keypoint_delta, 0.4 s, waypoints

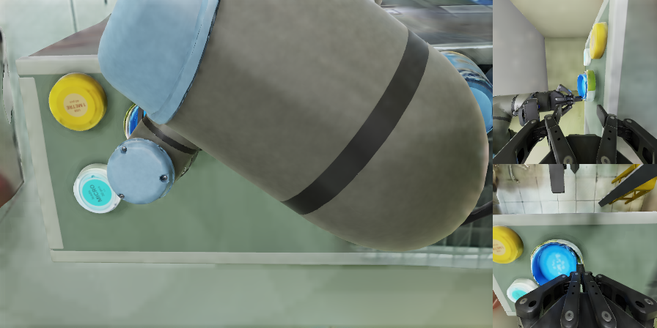R -180 925 -339, 1 98 -18, 100 0 5, 3. L -224 916 -197, 4 0 -100, 0 100 0, 74. Camera 852, -9 92 -39, 100 9 0

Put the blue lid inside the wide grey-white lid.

R502504471501503542492504542 L500500500500496500500505500
